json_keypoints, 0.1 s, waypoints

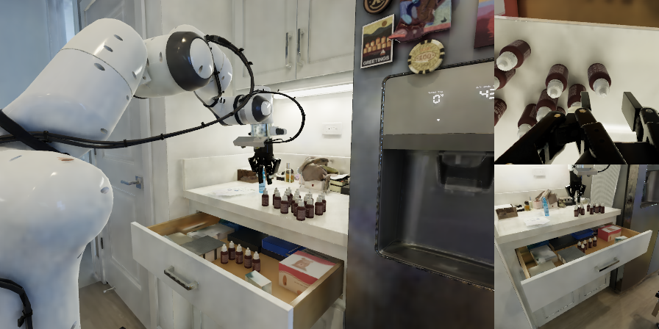R 753 -80 98, 9 -4 -100, 33 94 -1, 36. Camera -183 -369 278, 93 36 -12, 36 -93 0
{"arm": {"points": [742.8, -75.8, 217.6, 743.9, -107.0, 98.4, 762.7, -53.9, 98.0]}}

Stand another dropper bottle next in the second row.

{"arm": {"points": [746.0, -76.0, 204.3, 746.8, -106.4, 84.9, 765.9, -53.6, 84.7]}}
